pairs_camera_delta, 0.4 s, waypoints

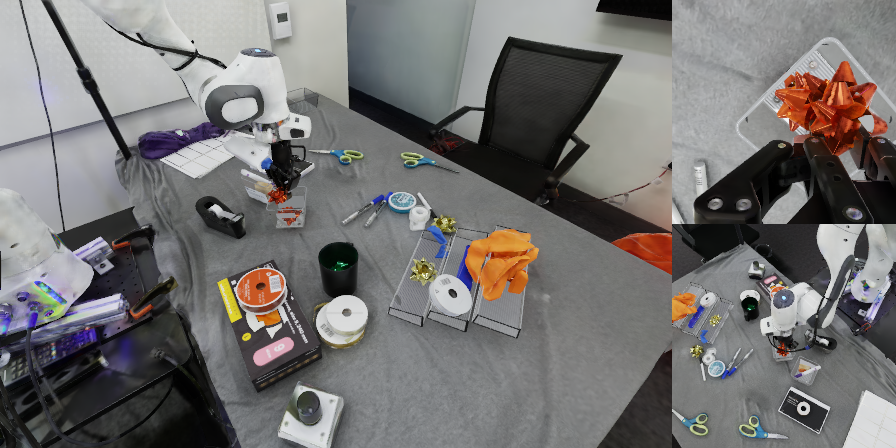R -137 -83 885, 4 73 68, -71 -46 54, 24. Camera 617, -5 -74 -67

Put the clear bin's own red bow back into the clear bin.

position x=+7 y=+29 z=+23 rotation rx=-1.0 ry=+0.9 rz=+0.1 grip=-24
